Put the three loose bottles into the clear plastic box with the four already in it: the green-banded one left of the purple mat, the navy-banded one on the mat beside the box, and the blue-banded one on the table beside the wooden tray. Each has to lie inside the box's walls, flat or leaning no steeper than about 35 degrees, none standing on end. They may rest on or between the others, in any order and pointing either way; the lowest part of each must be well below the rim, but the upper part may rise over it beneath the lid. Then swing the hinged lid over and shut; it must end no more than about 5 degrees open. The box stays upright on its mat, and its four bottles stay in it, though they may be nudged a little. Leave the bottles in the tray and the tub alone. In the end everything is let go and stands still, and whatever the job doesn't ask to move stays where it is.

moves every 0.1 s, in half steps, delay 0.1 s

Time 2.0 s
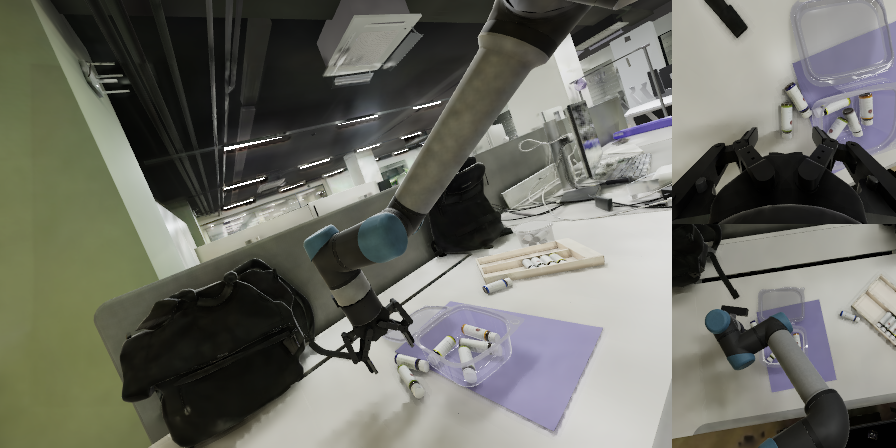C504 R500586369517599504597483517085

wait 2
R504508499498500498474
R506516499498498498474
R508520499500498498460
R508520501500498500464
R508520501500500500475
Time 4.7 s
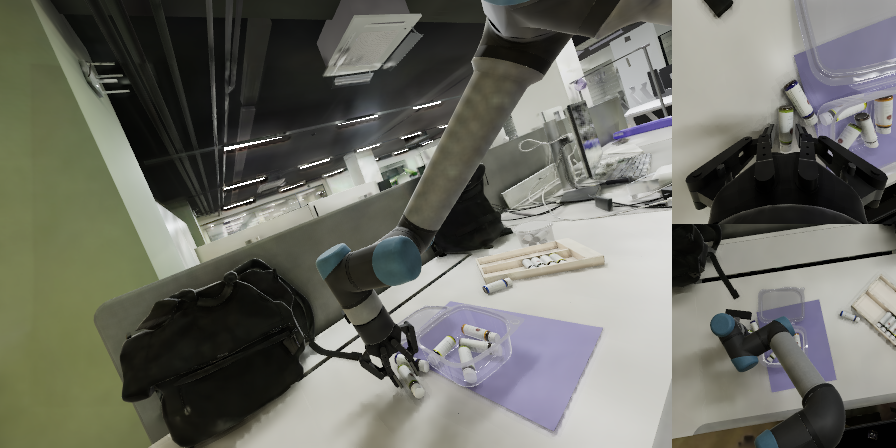C504 R503597369517598504597482518034

R504508501
R504508501
R504506501
R504504501
R504502501
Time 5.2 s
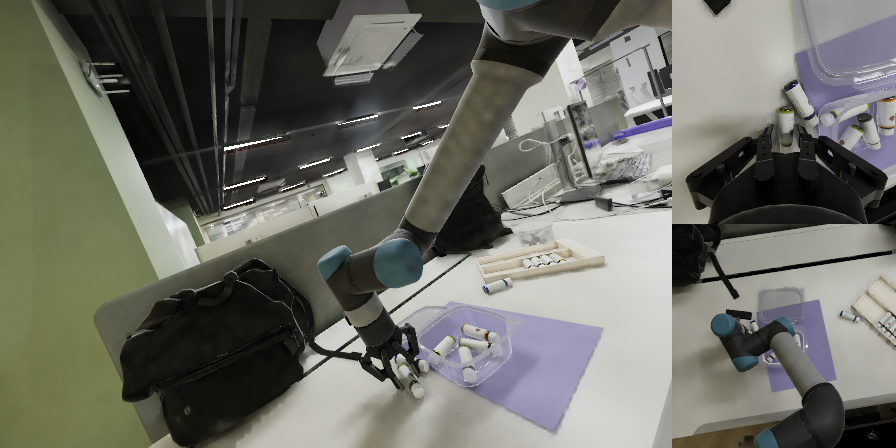C504 R503598369517598504597482518034

R504502501
hold
hold
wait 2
R500500500500500500466
R500500500500500500466
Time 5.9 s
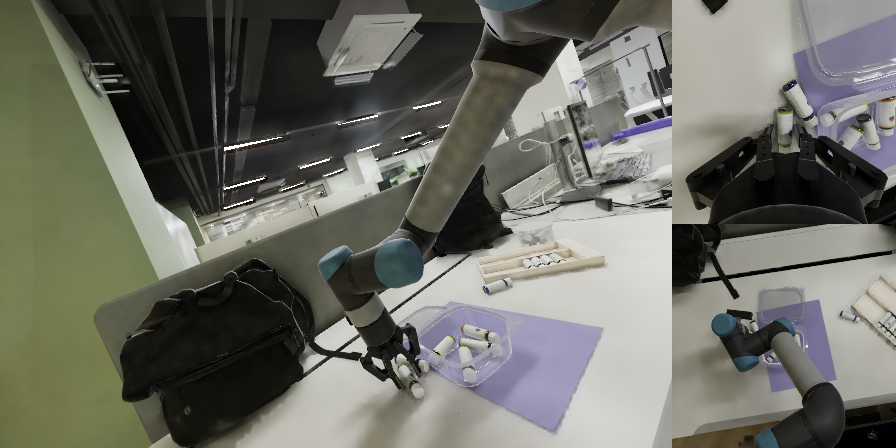C504 R504598369517598503597482518034

R500500500500500500467
R500496498500500500478
R500498498500500500478
R500496498500500500478
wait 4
R494486501
R492476503
R488468504
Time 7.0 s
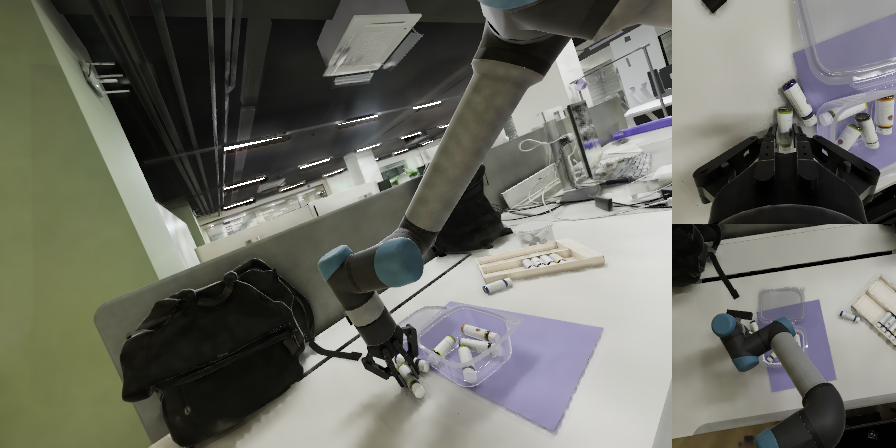C504 R504597369518598503597482518022

R488468504
R488466504
R490464503
R492462503
R492464503
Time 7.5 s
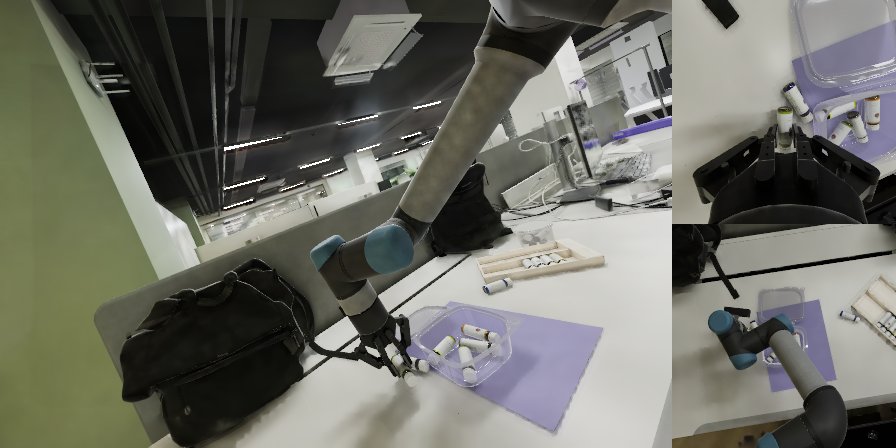C504 R502591370518598503597482518022

R494464501
R494464501
R494462501
R494462503
R496462501
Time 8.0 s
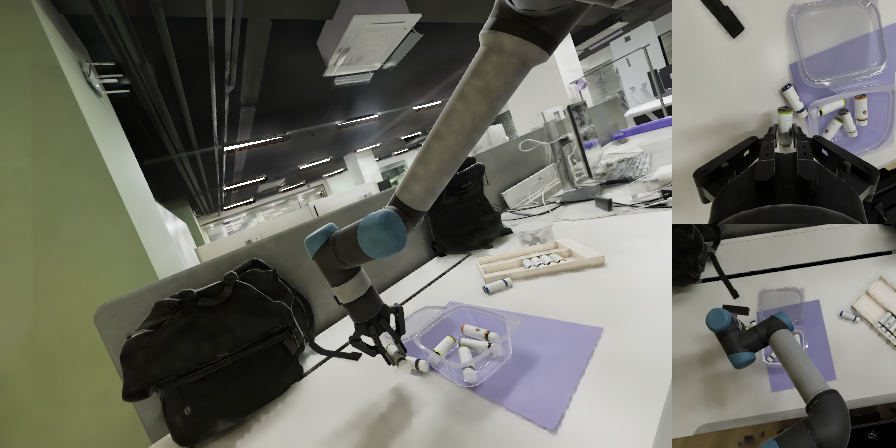C504 R502584370518598503597482518022

R496462501
R496474501
R496484502
R496494501
R496494501
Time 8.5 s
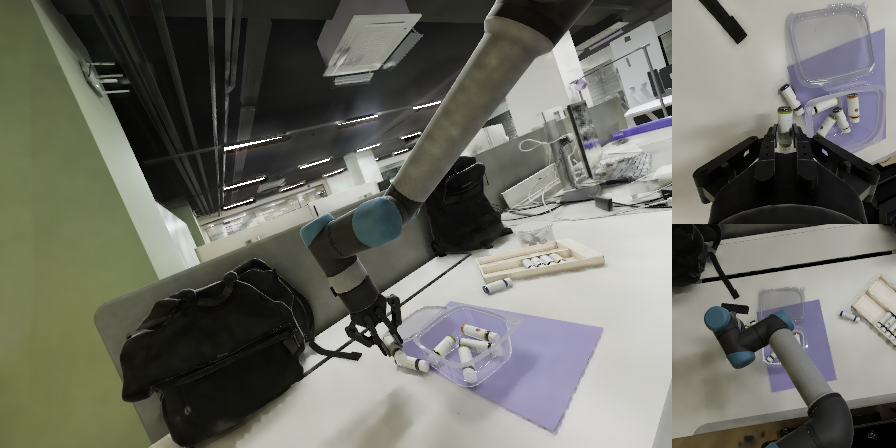C504 R502580370518598503597482518022

R496496501
hold
hold
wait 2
R512500502500508502490
R547502508503528508490
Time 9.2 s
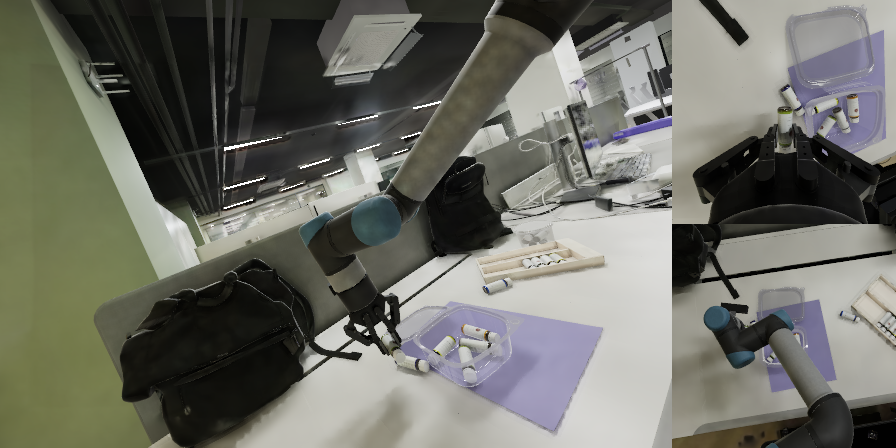C504 R501579370517598503597482518022

R591504515508554515490
R625506514511572521490
R634506505511578523490
R623506496508570519490
R586506491506550513490
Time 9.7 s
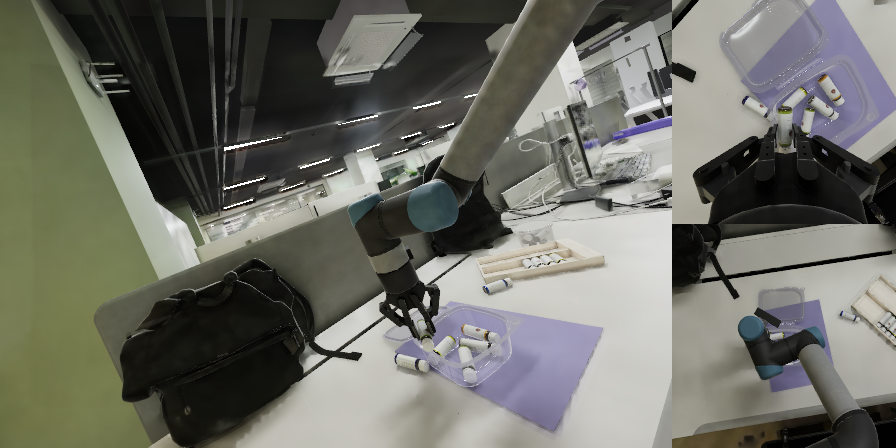C504 R523580372506600504596495474022

R542504497503524506490
R512502498500506502490
hold
hold
R504504499
R504504499
R502502500
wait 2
R500512500
R500522500
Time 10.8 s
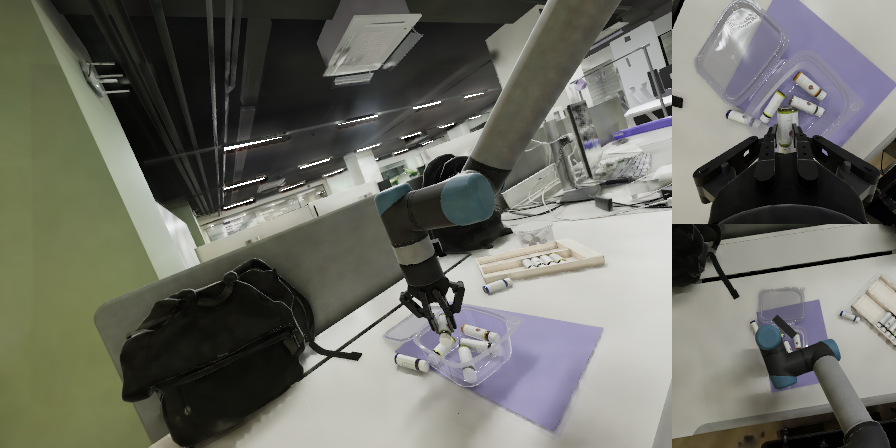C504 R531580371503600505591500459022

R500532500
R502532500
R502532500
R502532500
R500532498
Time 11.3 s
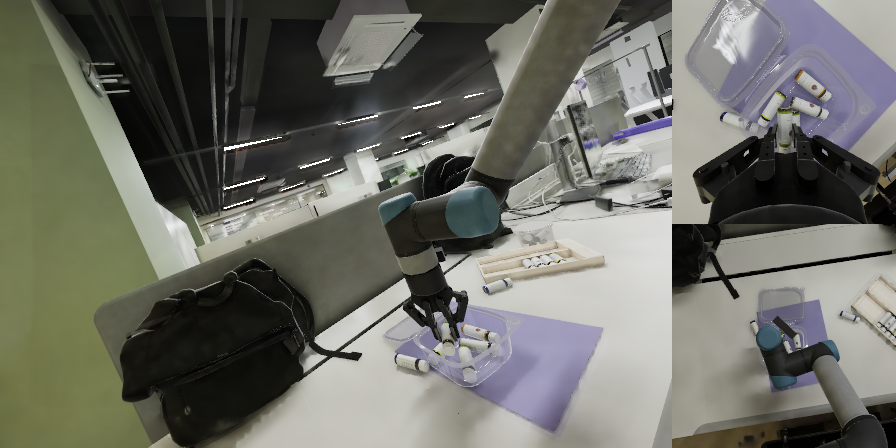C504 R531586371502600506591500459022

R502532498
R502526498
R502520498
R500512498500500500514
R500508498500500500510
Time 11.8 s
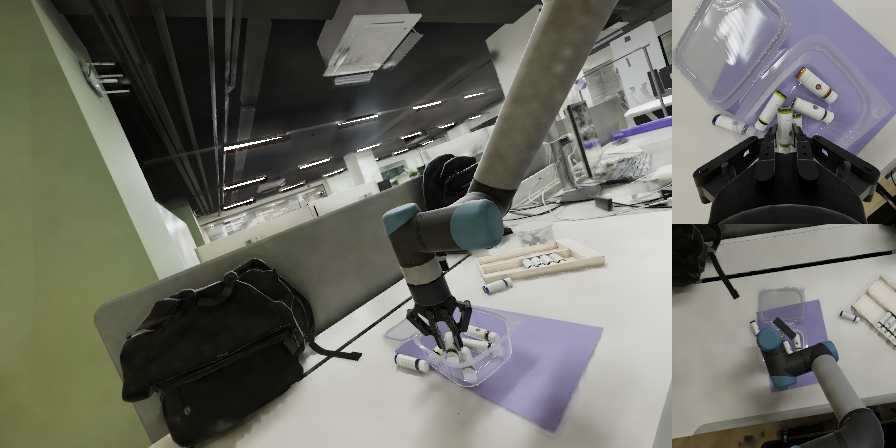C504 R531591371502600506591500459022

R500506498500500500510
R502506498498500500506
R502496498
R502484498
R500474498
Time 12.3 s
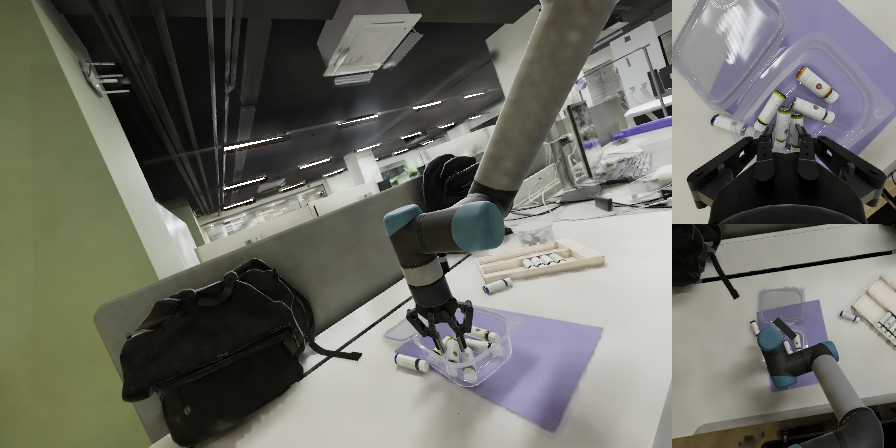C504 R531591371502600505591500458032

R498470500
R498470502
R498468502
R496468502
R496468502
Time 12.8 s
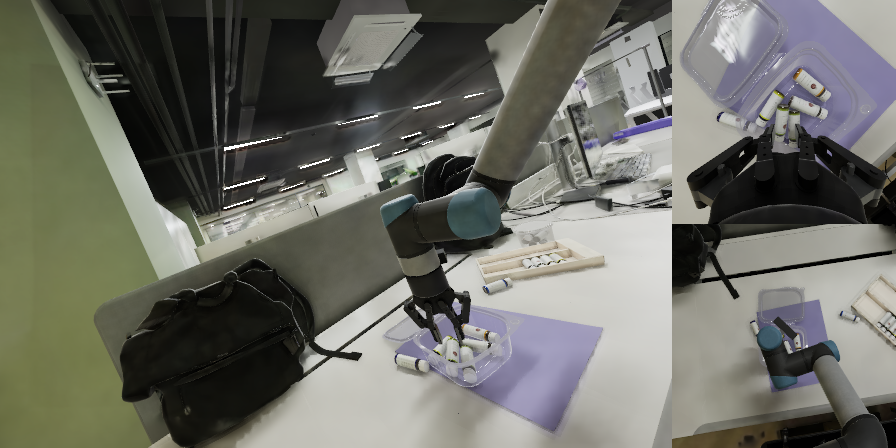C504 R531586370503600505591500458032

R496468502502500500506
R498468502502500500506
R496476502502500500506
R496486502
R496494502
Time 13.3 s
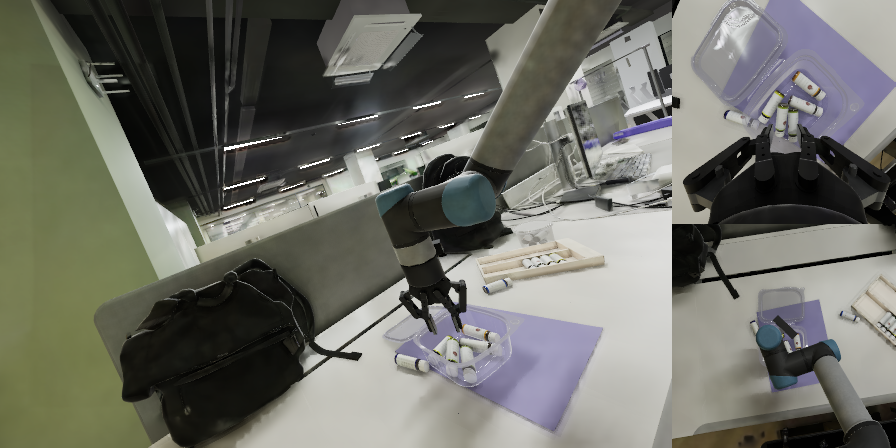C504 R531581371503600505591499458038

R498494502
R498494502
R498496502
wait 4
R498500500500496500500
R492500503500490498500
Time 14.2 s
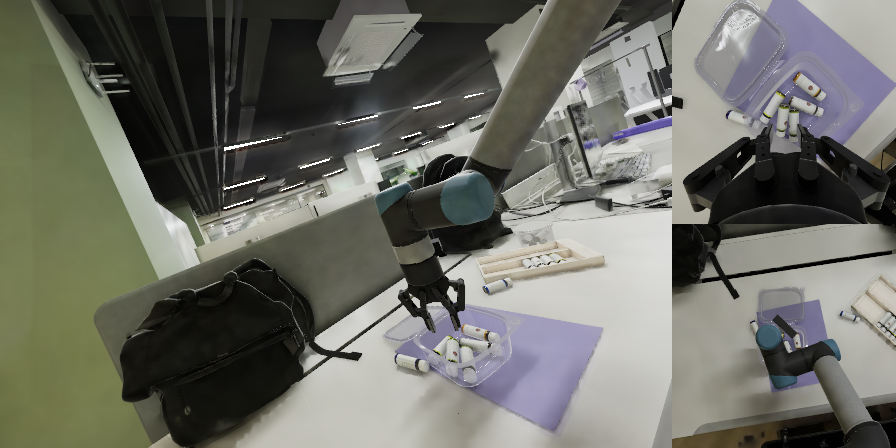C504 R531580371503600505591500459038

R485500506500478498500
R477502509499466496500
R473506511501454494500
R467508512501448492500
R461508513501442492500
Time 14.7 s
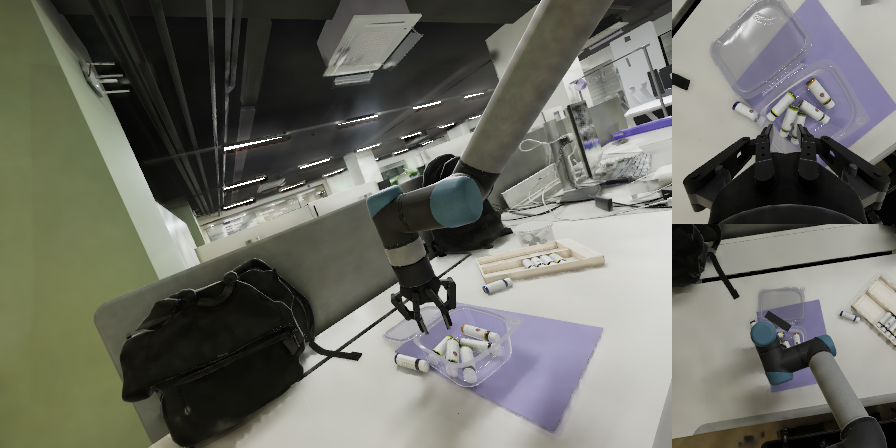C504 R527580373504600507598497480038

R457508514499436490500
R455510514499432490500
R455512514498430488500
R455512512498432488500
R455510510498432488500
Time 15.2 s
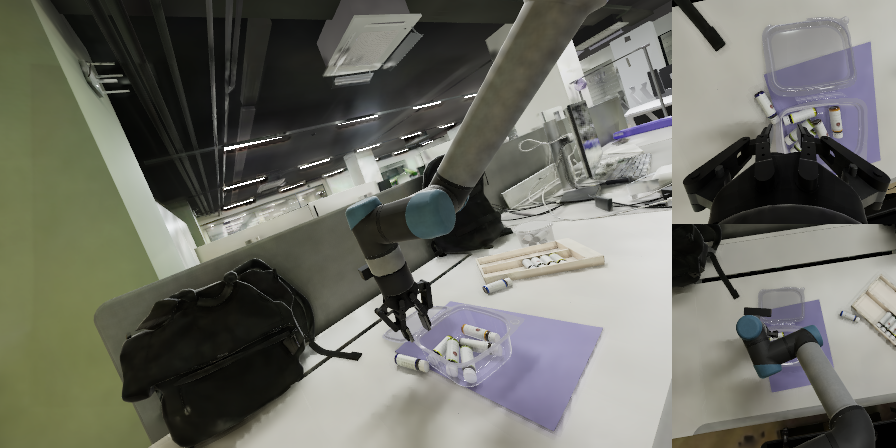C504 R517581376507599510595490531038

R457512508498436488500
R461512507499442490500
R467512506499450490500
R472510504499458492500
R478510503497468492500
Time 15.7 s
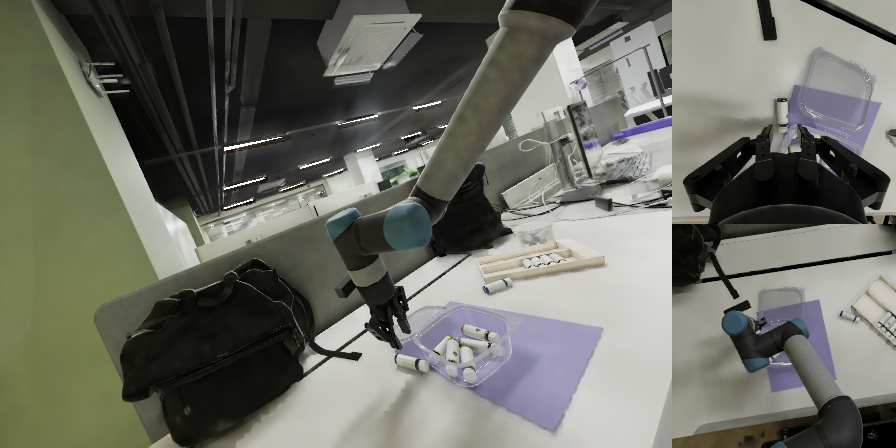C504 R508582378510599513570484569038

R486508500497480494500
R494506501498492496500
R500506498
R502506500
R502506500
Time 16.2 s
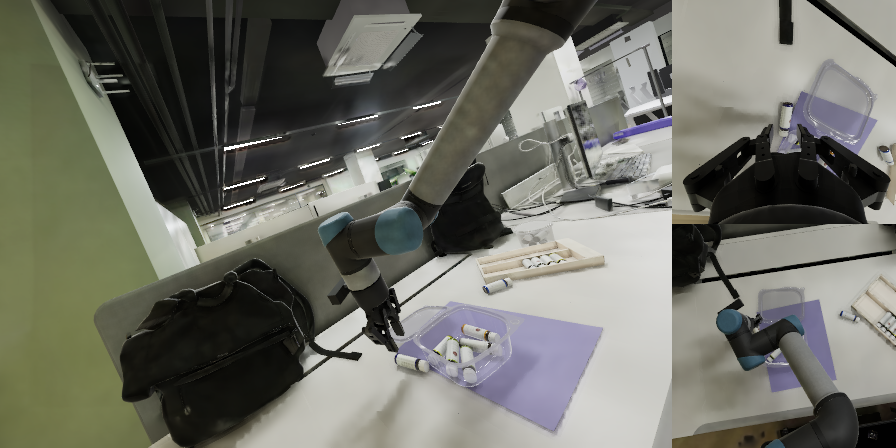C504 R505583378511598513561483577038

R502506500
R502504500
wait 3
R502512500
R502522502
R502530504
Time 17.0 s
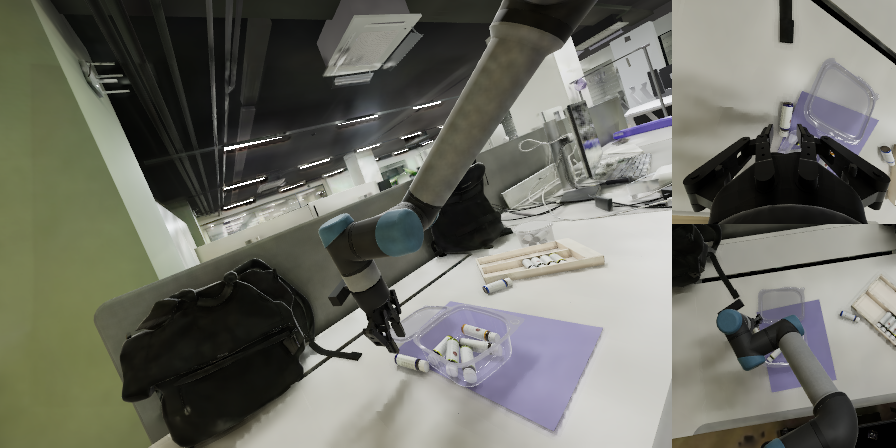C504 R506585378511598513561483577038

R503528506
R502518504
R502516502
R502516502
R502520502
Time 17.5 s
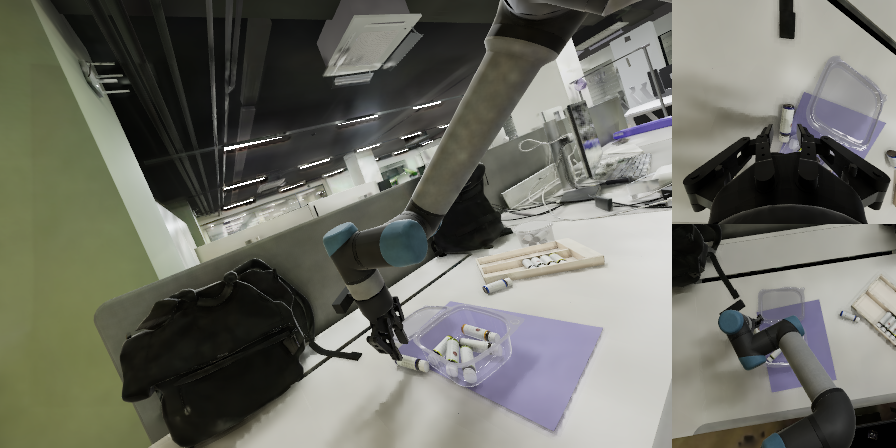C504 R506589379511598513561483577038

R504518503
R504516501
R504516501
R502514502
R502514502
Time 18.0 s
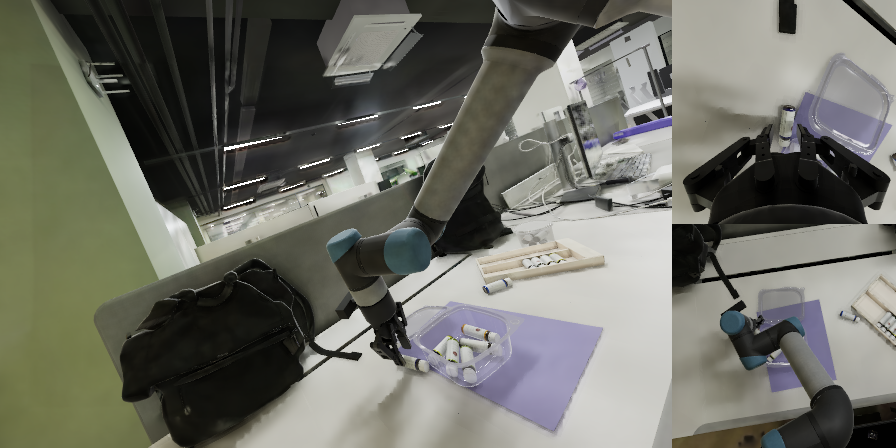C504 R506592380511598513561483577038

R502512502
R502512502
R502510502
R502510502
R502508500
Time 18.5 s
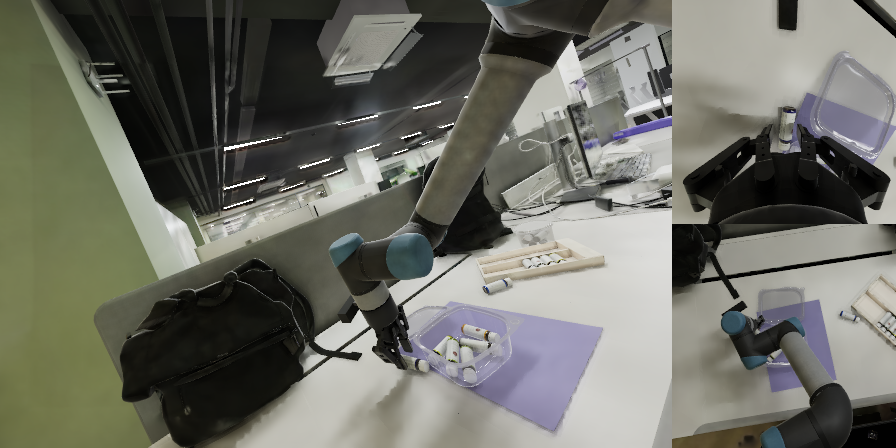C504 R506595380511598513561483577038

R502506500
R502506500
R500506502
R500508502
R502506502
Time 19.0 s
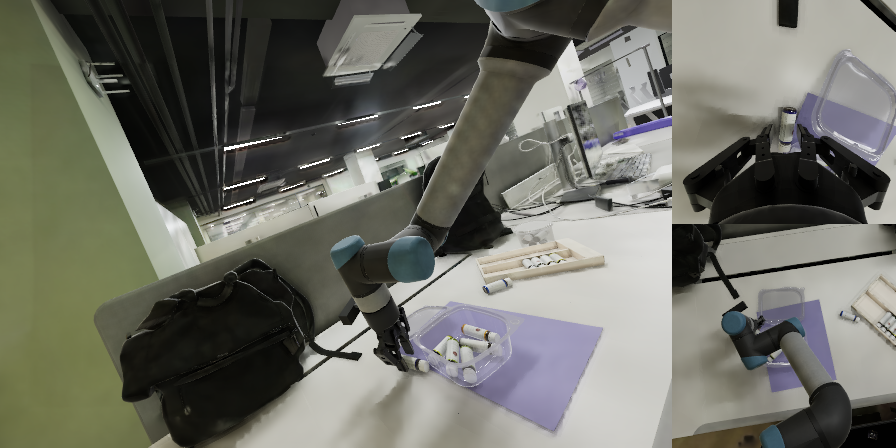C504 R507596380511598513561483577038

R502506502
R502506502
R500506502
R500506500
R500506500
